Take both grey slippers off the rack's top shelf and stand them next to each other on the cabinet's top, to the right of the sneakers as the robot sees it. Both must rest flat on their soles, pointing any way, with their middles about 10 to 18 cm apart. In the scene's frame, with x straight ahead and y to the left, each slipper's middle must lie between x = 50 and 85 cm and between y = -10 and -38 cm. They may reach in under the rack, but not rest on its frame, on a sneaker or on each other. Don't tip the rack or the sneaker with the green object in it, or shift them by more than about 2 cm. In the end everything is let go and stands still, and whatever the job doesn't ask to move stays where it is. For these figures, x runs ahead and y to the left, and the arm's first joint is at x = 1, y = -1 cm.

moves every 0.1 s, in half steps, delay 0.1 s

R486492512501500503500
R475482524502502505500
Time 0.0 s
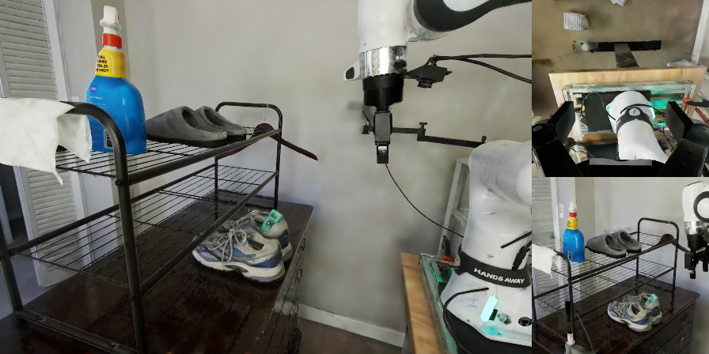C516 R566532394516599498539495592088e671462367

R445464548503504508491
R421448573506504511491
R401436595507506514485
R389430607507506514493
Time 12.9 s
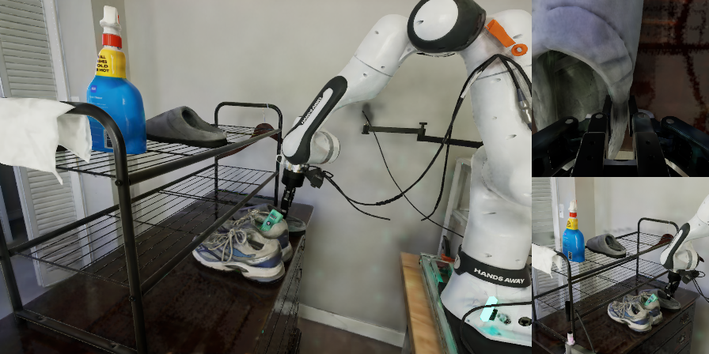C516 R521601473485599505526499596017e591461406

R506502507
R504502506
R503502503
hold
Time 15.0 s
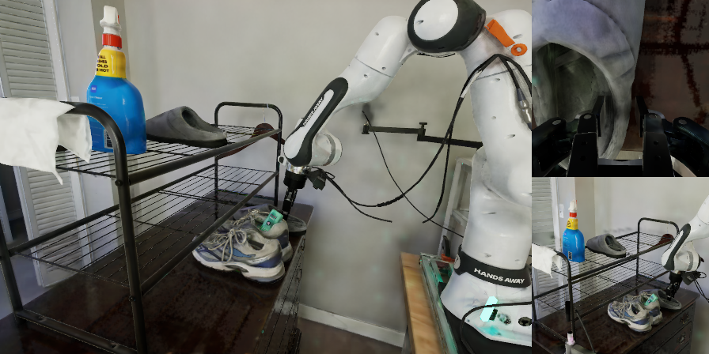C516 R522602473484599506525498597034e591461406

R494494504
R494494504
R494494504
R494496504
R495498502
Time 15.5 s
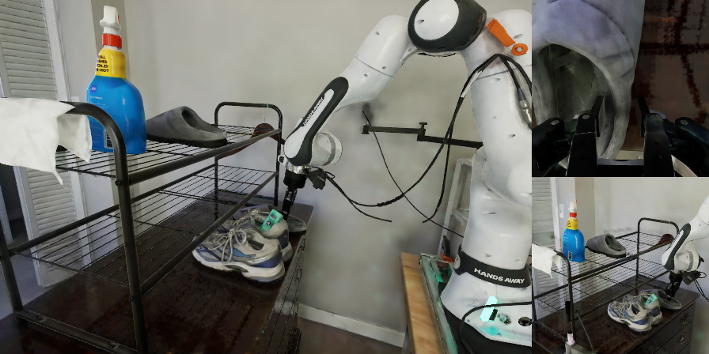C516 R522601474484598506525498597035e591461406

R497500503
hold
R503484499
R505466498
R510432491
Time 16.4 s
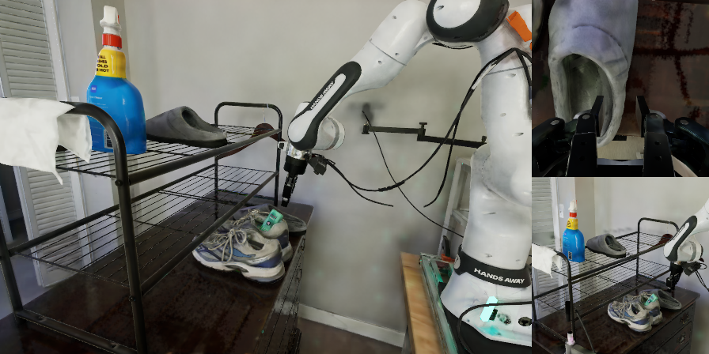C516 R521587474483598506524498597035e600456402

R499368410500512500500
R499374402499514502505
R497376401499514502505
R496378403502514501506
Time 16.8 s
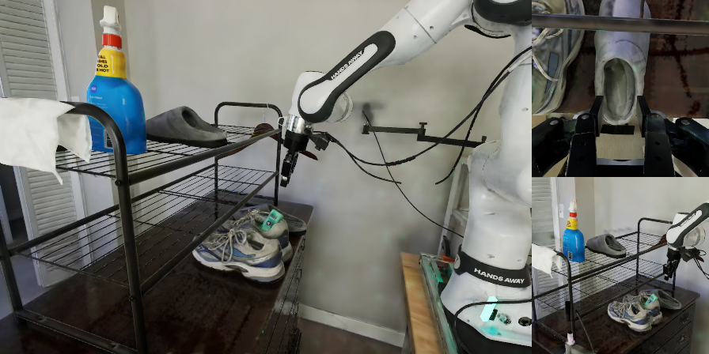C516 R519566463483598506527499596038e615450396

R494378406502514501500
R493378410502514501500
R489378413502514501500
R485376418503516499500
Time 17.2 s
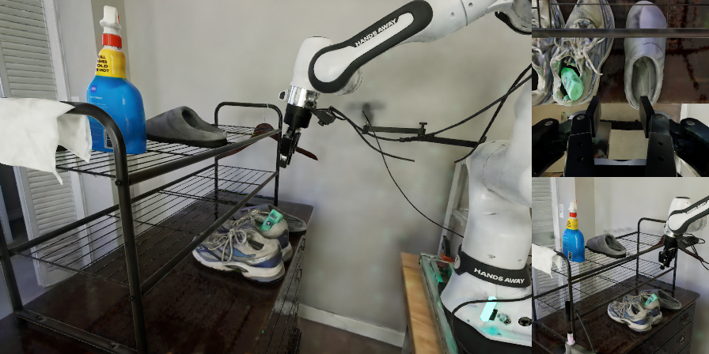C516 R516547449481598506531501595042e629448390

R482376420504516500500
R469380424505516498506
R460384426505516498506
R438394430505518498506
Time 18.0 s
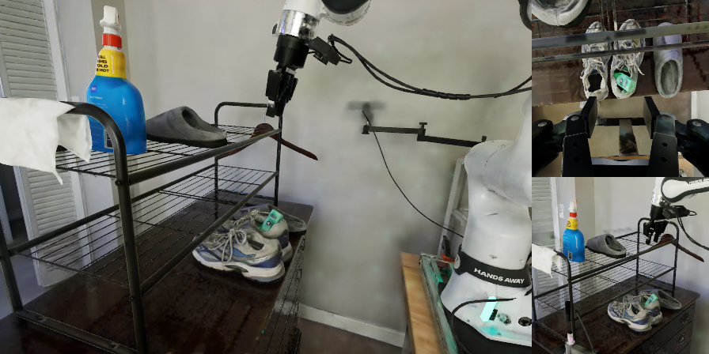C516 R504510424479597508541501591050e633448385

R337478470502516494500
R327496478502516494500
R321506487502516494500
R327512492504514495500
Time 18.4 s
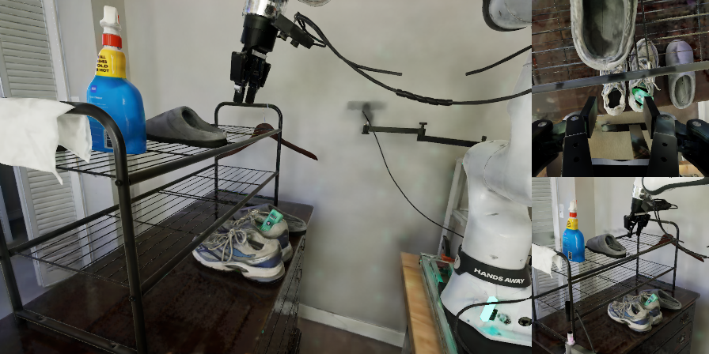C516 R484504417479597508545502589050e616449387

R335514495504514495500
R363514496503514497500
R388512498503512497500
R426508501503510497500
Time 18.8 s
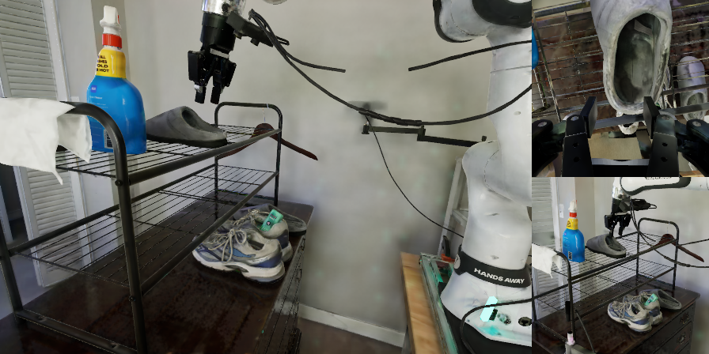C516 R464506415480598509548502588050e596455390

R453506504505510498500
R472504503505508498500
R481504503505508498500
R487506501505508498500
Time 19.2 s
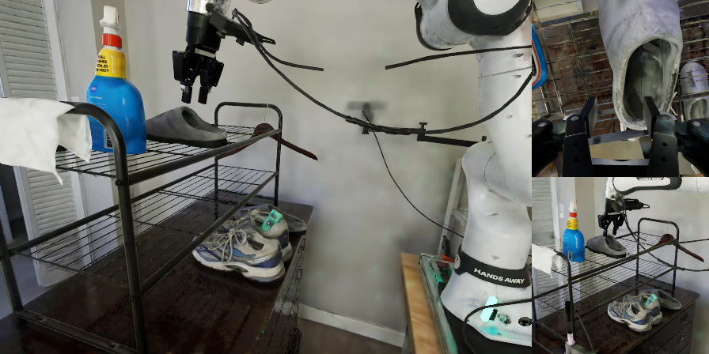C516 R458505415481598509548501587050e589459390

R487510501504508500500
R487512499503506499500
R489510500
R493506501
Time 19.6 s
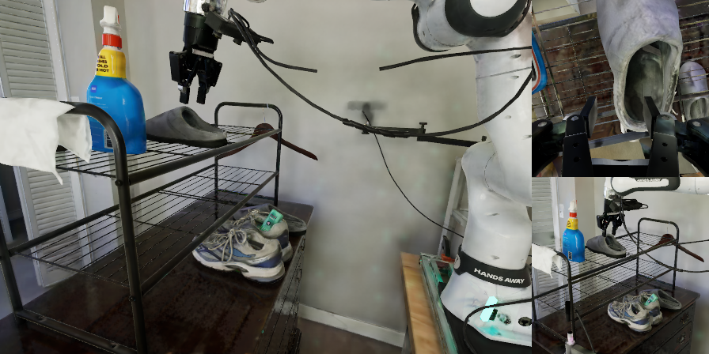C516 R457506415481598511551500586050e587459390

hold
hold
R504496500
R504498500
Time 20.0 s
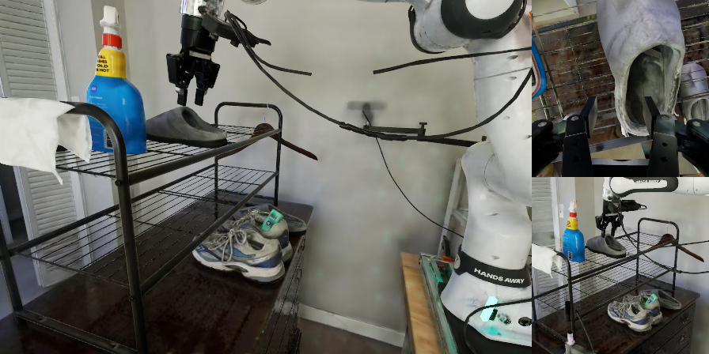C516 R456507415482598512552499586050e586460390

R504498500
R504500500
R504500500
R504500500
R504500500
R504500500
hold
R504500500
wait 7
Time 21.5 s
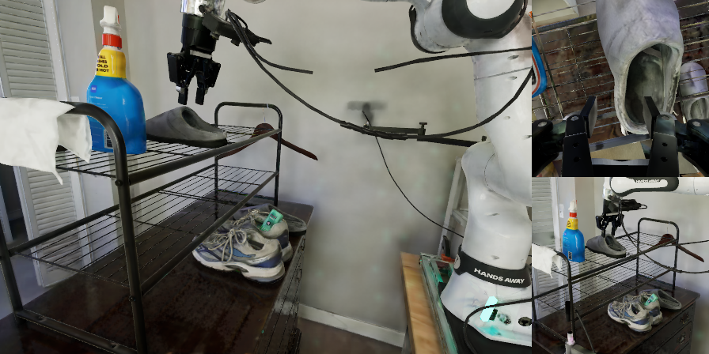C516 R457506415482598512552499586050e586460390

hold
hold
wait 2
R493518501
R490538504
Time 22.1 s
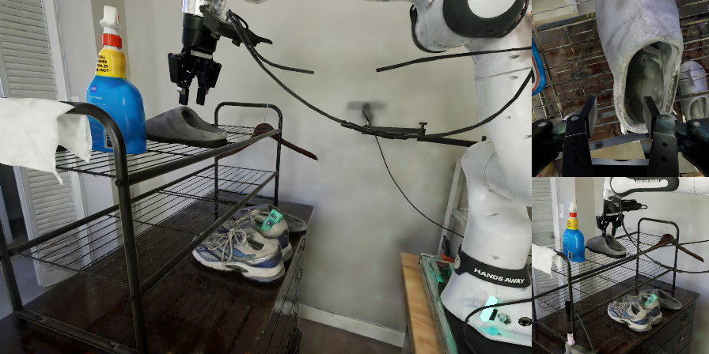C516 R457507415482598512552499586050e587460390

R484560506
R476576509
R476568509
R477556508
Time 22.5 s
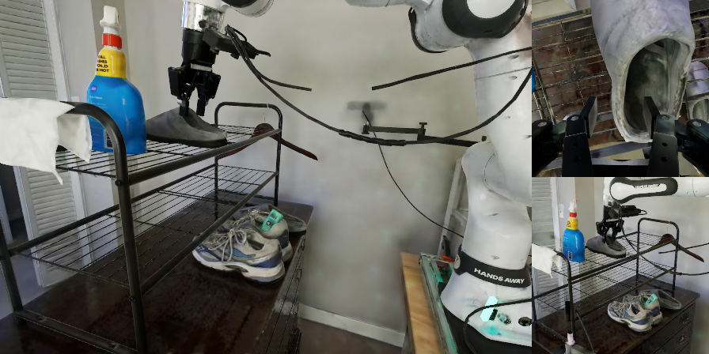C516 R457515416483598511551499586050e587460391

R478542506
R478534506
R481522505
R481514505
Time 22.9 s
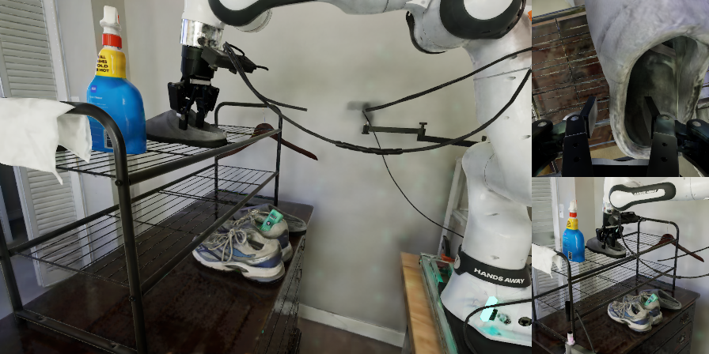C516 R456521416483598511551499586050e586460391

R481506503500500504460
R481504503500500504460
R481504503501500503460
R481504503501500503463
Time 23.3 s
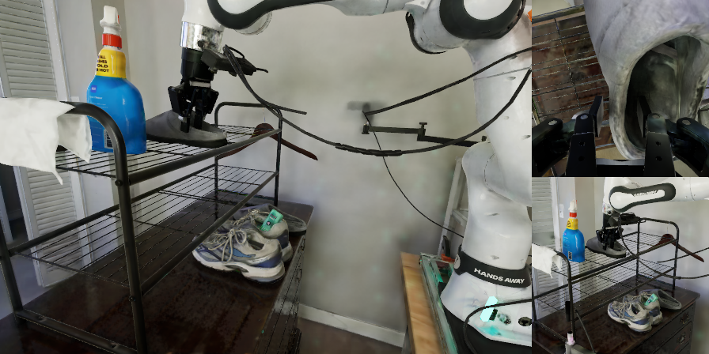C516 R456522417483598511551499586033e586460391

R483504504501500503472
R486502503501500503482
R488502503501500503483
R492502503500500500483
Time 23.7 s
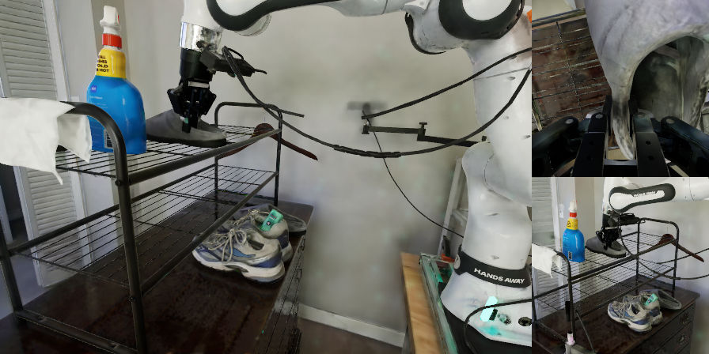C516 R454522417482598511551500586017e586460391

R495502502500500500483
R497502503
hold
hold
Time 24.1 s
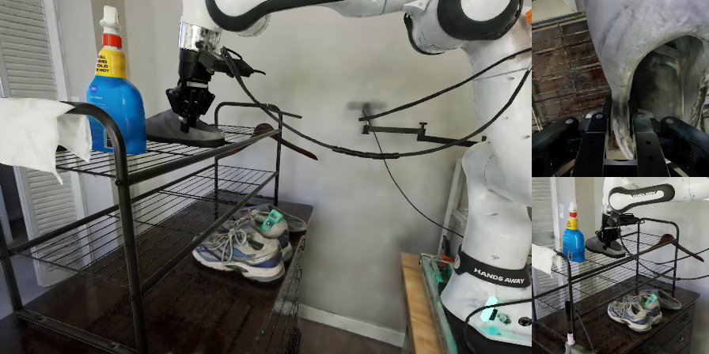C516 R454522417481598511551500586017e585461391

hold
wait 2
R502488501
R503472499
R513448495
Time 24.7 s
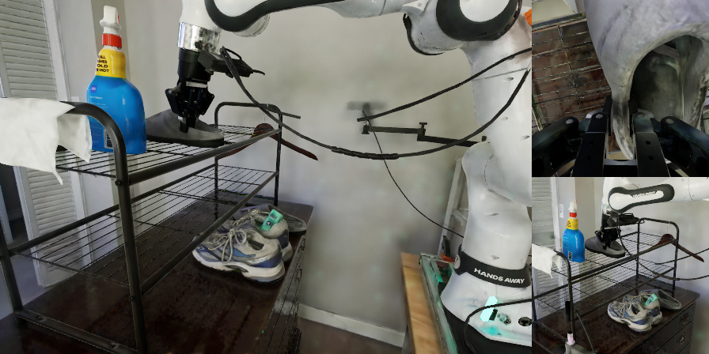C516 R453522417481597511551500586017e585461391

R526424489
R537422485
R544428479
R540448478
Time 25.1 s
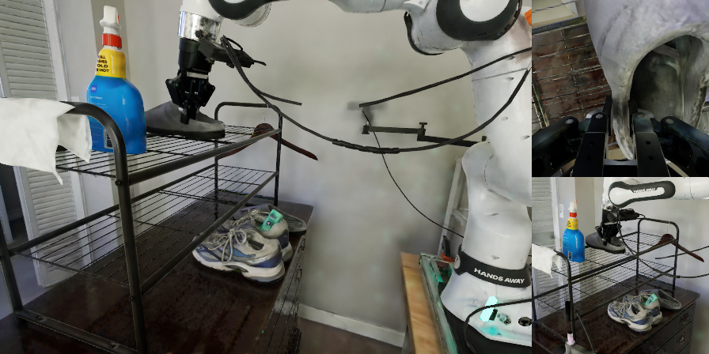C516 R454516417481597512552500586017e585461391

R533464479
R528476481
R524482484
R524482484
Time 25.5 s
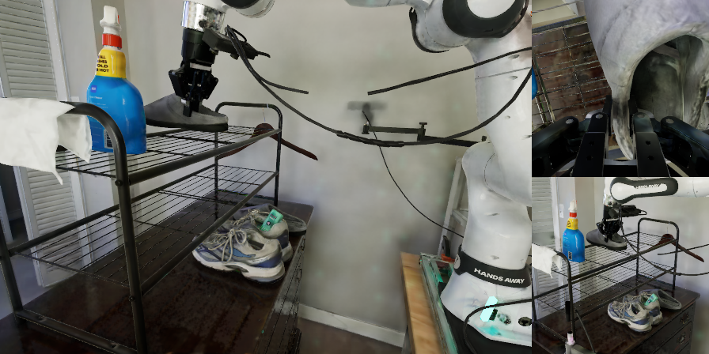C516 R456513417481597512552500586017e587459391

R522484485
R517486490
R513494495
R507500499
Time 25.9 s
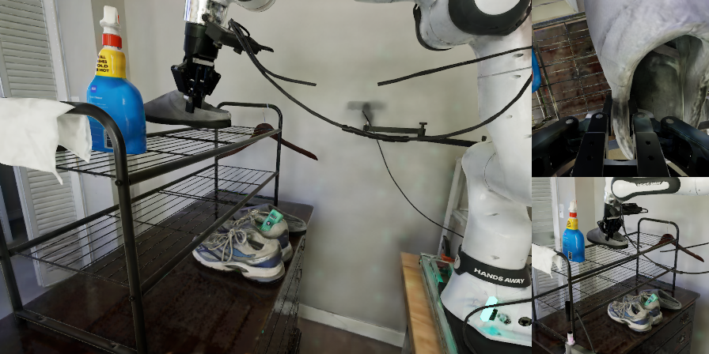C516 R458510415481598512551500586017e589459390

R502506501
R497506501
R495504502
R495500502
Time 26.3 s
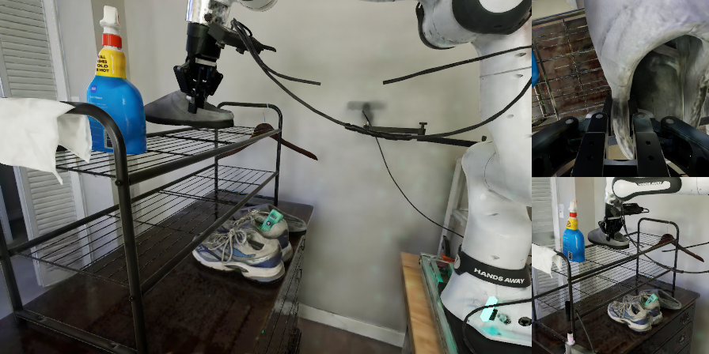C516 R459510414482598511551499586017e590458390

R493498501
R493498501
R493498501
R493498501
R493498501
R493498501
R495498502
R495498502
R495500502
hold
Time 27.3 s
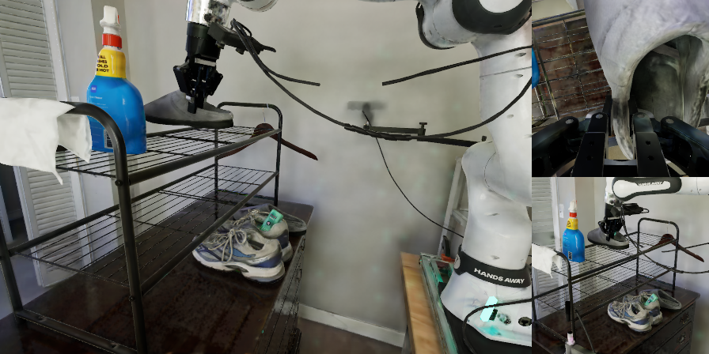C516 R459510415481598512551500586017e590458390

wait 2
R517500505
R535498509
R578496516
R618494520
R656494523
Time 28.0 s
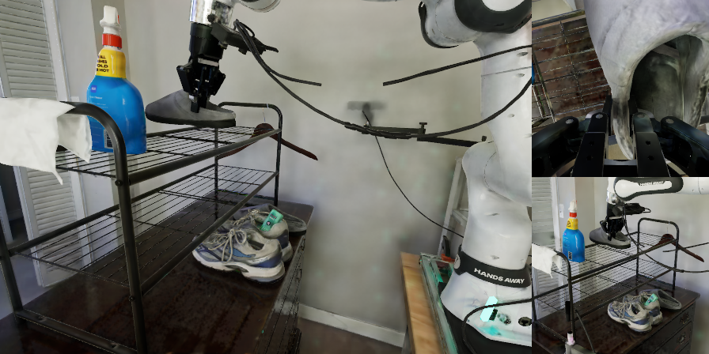C516 R462510417481598512552499585017e593456390

R680494522
R693496521
R696500519
R696506519499494502490
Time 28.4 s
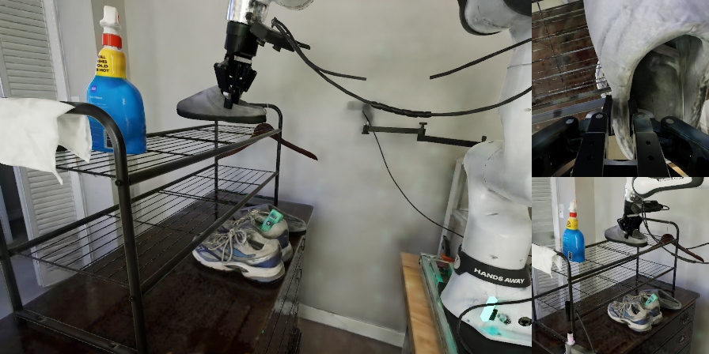C516 R482507422482598512553499585017e611450388

R693508517499494502490
R688510517499494502490
R686510516499494502490
R684512518499494502490
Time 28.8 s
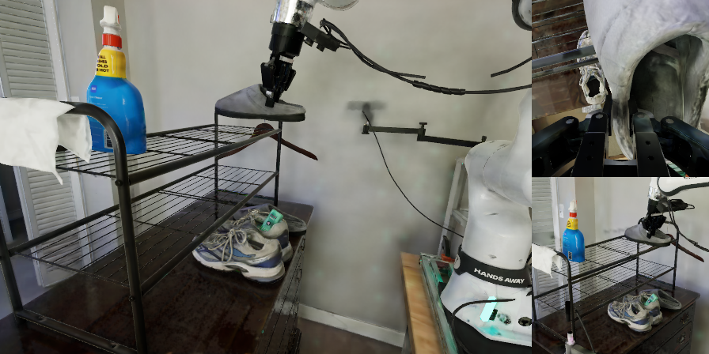C516 R507505427482598512553499585017e634449384

R685516520500494500490
R682534528500492500490
R676552536501492498490
R656584547502494496490
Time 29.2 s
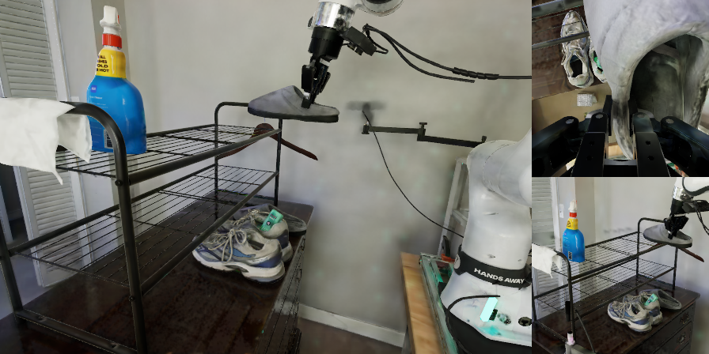C516 R530506433480597511552501586017e653452379

R633608555502494496490
R597630559503494497490
R567644561504494500490
R549652562504494500490
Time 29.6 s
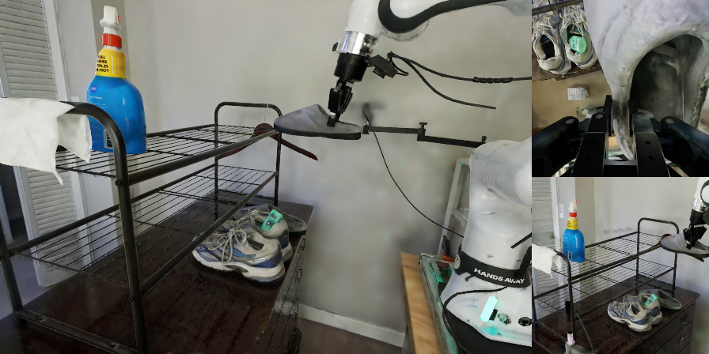C516 R548519442481598510552501586017e664457376

R541654563504494500490
R535654565503494499490
R532652568503494497490
R529652569503494497490
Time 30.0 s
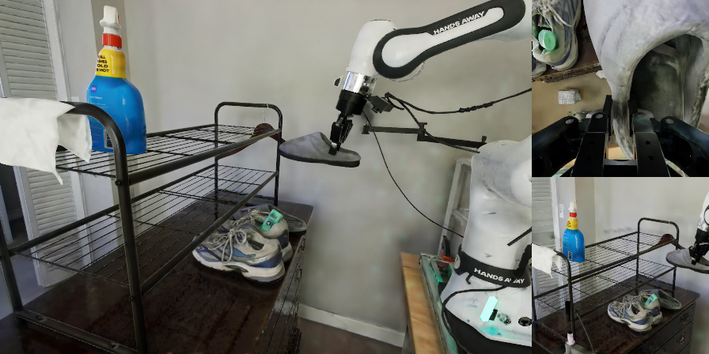C516 R553541452480598510551502586017e663456378

R528652571504494495490
R528654571504492495490
R530654572502492494490
R521654572502494494490
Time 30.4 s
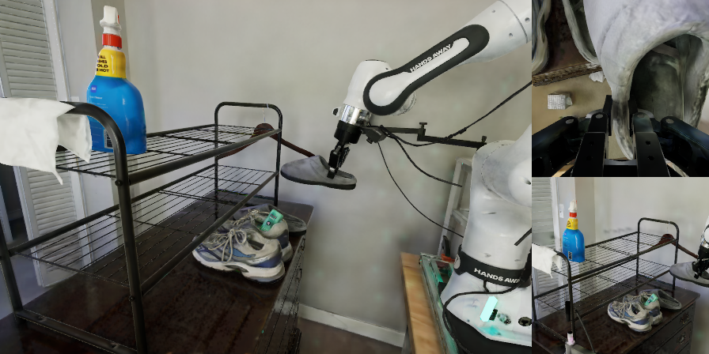C516 R557562463479597510551502586017e652452385

R511654572502494494490
R475636568502494496490
R451620568502494494490
R421590568504494491490
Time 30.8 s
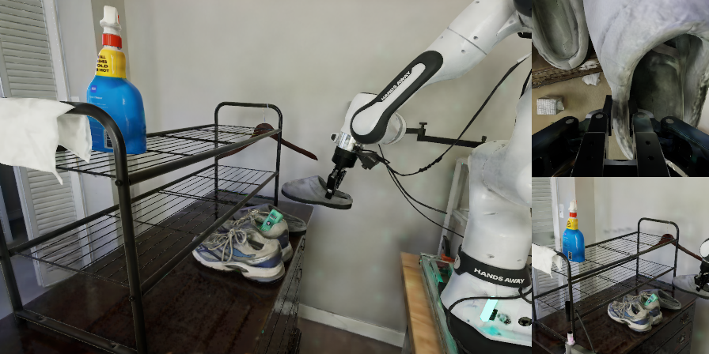C516 R558582472478597509551504586017e633450396

R401568569507492490490
R387548565507492490490
R382538558506492492490
R391536547501494492490
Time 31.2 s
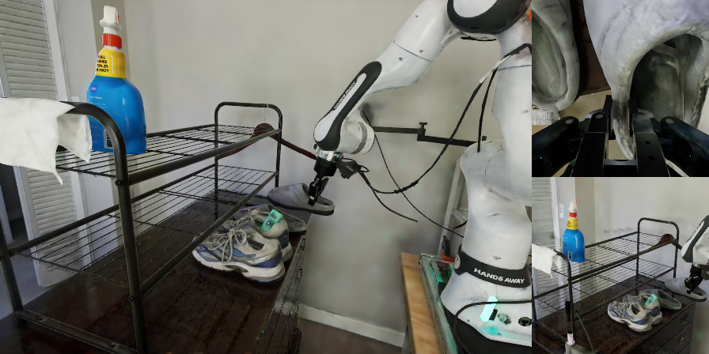C516 R544591481479597511551501586017e607453401

R400536536498494495490
R431540525497494497490
R454542517497496497490
R476544509494496498490
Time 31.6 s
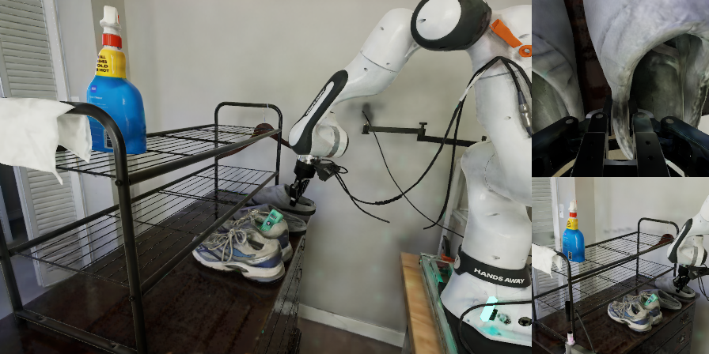C516 R530595487481597513550498586017e591460402

R488542503494496498490
R492530499494494499490
R494518498496494500490
R493508495496496500490
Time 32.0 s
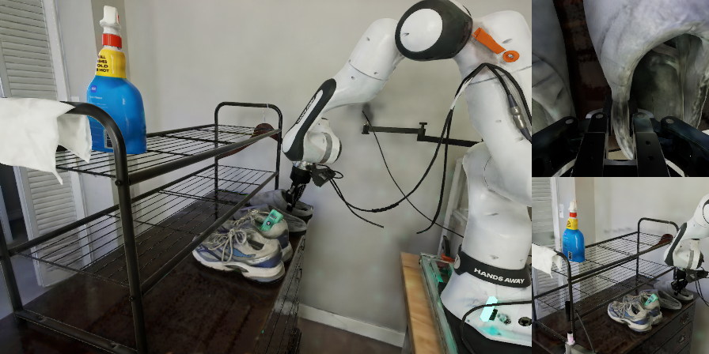C516 R528600488482598513550498586017e585463404

R494504493
R496504490496496500490
R496504490496496500490
R498504490
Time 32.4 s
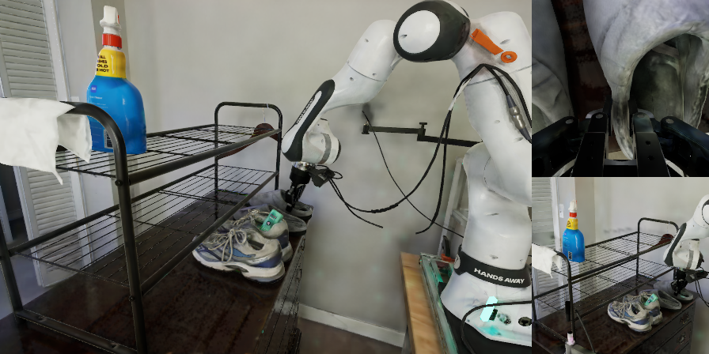C516 R528601489482598513550498587017e585464404

R499504491
R501504494
R501504494
R501504494
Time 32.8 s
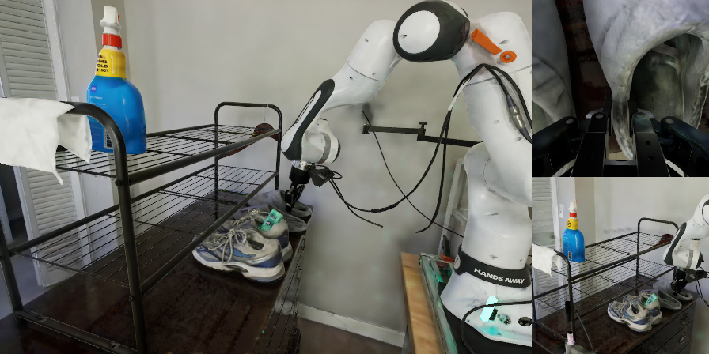C516 R527601488481598511549499587017e585464405

R502504494
R502504494
R502502494
R502502494498500499520
R502502494498500499520
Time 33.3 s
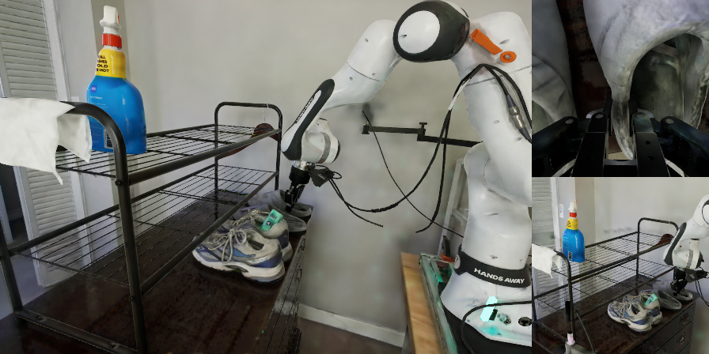C516 R527601488481598511549499587017e585464405

R502502494500500500520
R503500503502500501511
R504496506
R505494509
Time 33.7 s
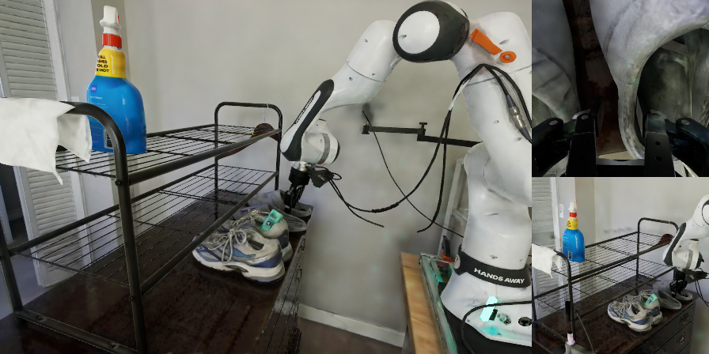C516 R527602486482598509548501588036e585464405

R503494508
R502494505
R500494504
R500496504
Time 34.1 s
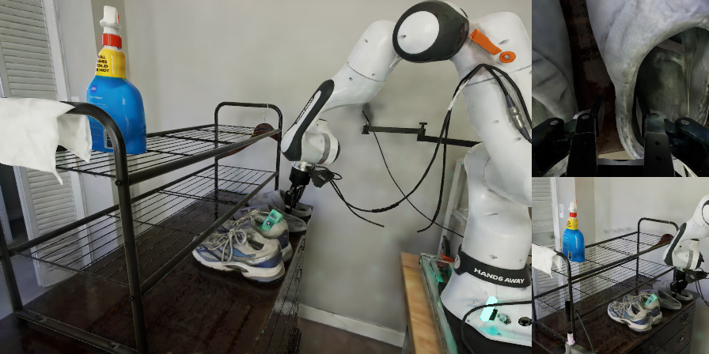C516 R528602487482598510548500588036e585464405

R499496502
hold
R504482495
R507466494
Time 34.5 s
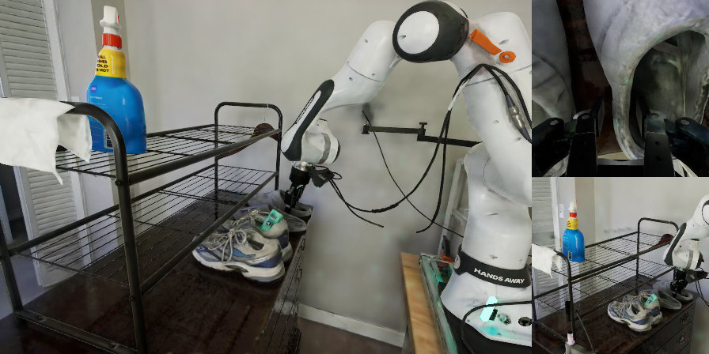C516 R527601488481598511548500587036e585464405

R514434488
R522408485
R531388472496502498509
R539380460494504499509
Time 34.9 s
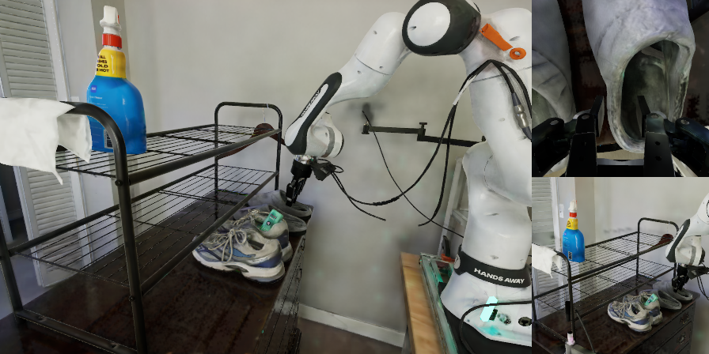C516 R529593489481597513547497588037e591460403

R552374450492504499528
R563374444492504499520
R566380443491504501534
R566388443490504502525
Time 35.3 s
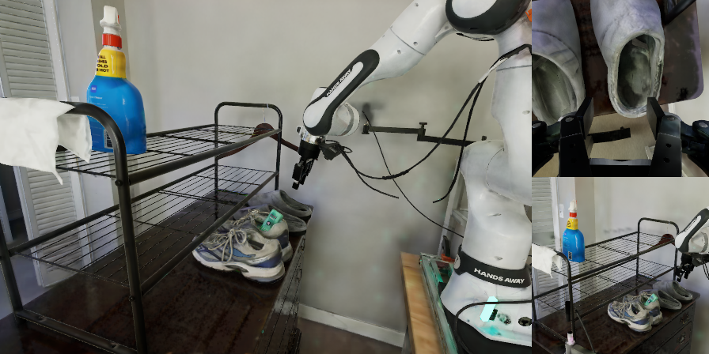C516 R534575487482597514547496588061e610452400

R557412453493506501523
R550432465494506499514
R536462476496506498505
R524484484498506495500
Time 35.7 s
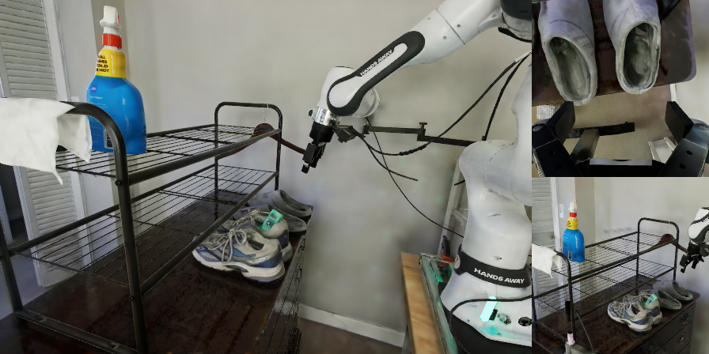C516 R541561481478597511546500589088e632450399

R519498491499506493500
R515506496499508491500
R515506500499508491500
R516504503499508491500
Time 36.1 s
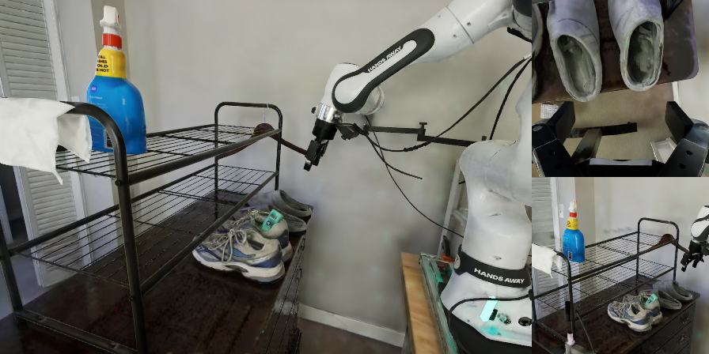C516 R542559479477597510546501589088e636450398

R514502504499506493500
R509500504500504496500
R505498504
R500496504
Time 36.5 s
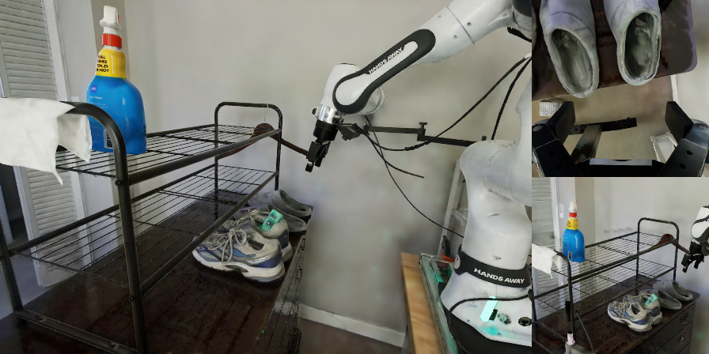C516 R544560479481598511548500588088e636450398

R498496504
R497496503
R497498503
hold
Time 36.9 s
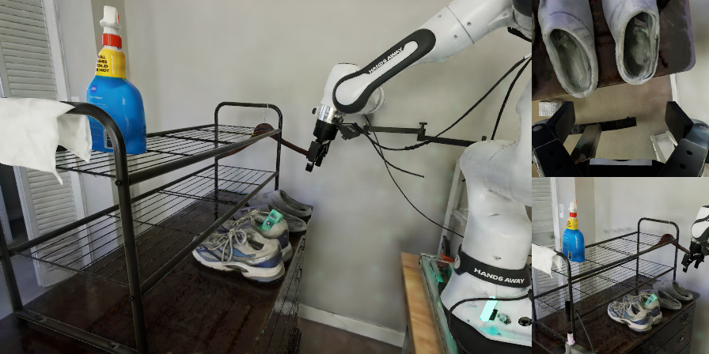C516 R544560479481598511549500587088e636450398

hold
hold
hold
hold
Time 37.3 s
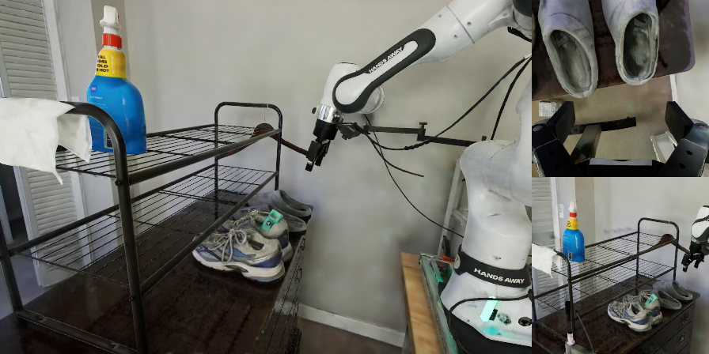C516 R544560480481598511549500587088e636450398

hold
hold
hold
hold
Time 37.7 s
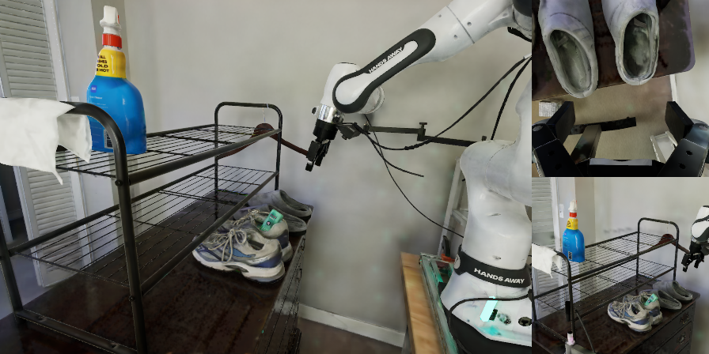C516 R544560480481598511549500587088e636450398

hold
hold
hold
hold
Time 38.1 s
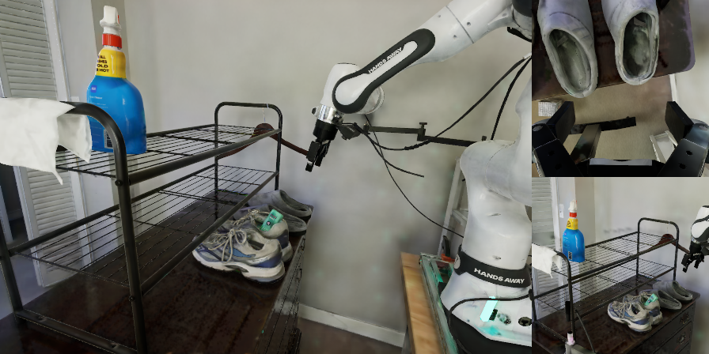C516 R544560480481598511549499587088e636450398

done
